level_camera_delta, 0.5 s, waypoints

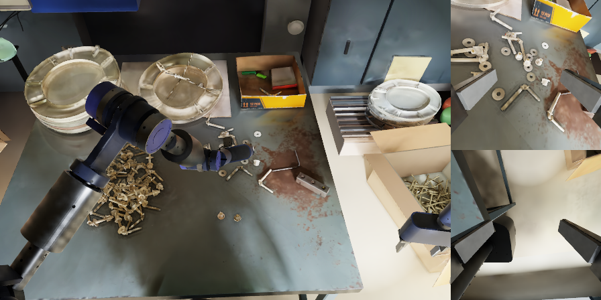R 549 968 420, -1 100 1, 99 1 -13, 90. L 33 977 792, 20 71 67, 96 -29 3, 89. Camera 1086, 0 77 63, 100 0 0

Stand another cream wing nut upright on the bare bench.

R500500500500500500500 L516510541509528534500
